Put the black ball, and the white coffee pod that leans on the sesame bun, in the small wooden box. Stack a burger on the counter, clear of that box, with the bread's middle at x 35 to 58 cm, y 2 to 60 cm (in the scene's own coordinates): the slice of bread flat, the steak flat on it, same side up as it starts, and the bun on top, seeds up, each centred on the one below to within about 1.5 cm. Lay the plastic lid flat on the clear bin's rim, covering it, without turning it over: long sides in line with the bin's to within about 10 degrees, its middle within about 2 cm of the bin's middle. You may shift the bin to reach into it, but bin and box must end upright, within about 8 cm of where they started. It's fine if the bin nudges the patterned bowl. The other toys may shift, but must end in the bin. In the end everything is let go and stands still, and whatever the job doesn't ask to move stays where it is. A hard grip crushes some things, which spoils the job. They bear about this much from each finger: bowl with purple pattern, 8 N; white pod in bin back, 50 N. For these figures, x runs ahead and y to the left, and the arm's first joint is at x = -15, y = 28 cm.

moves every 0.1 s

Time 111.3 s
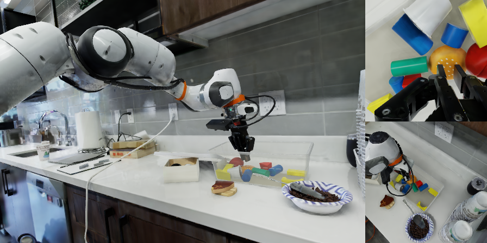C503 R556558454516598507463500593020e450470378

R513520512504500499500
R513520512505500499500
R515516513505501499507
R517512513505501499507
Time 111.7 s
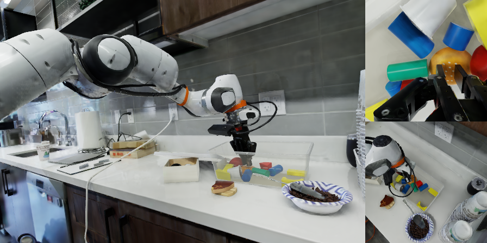C503 R557563454517598506463500593024e452475379

R516508513505501499512
R514506513505501499507
R510505511505501500512
R507504509504501501507
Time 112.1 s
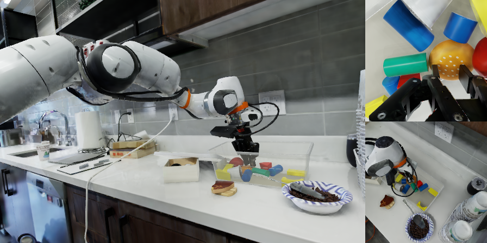C503 R560564456519598507463500593034e453478379

R506503508504501501507
R505503507504501501500
R504503506504501502500
R503503505504501502500
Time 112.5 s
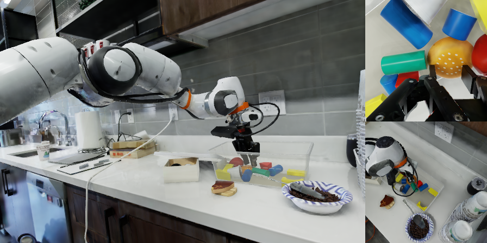C503 R561565457519598508463499593041e454480379

R502503504503501502500
R502502503
R500501503
R499500502
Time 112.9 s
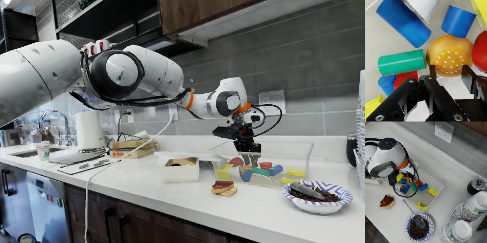C503 R562565457517598510464496593041e455482379

R499499501
R499502500
R499505499
R498507499
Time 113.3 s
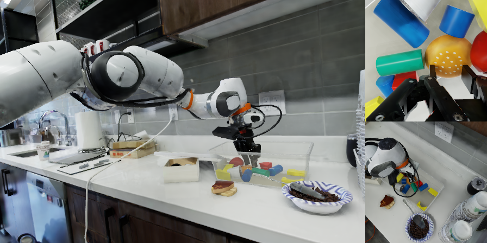C503 R562566458517598511464496593041e455483379

R498508498
R497508496
R496508495
R497508492
R498508490
R498508487
R499508485499499499500
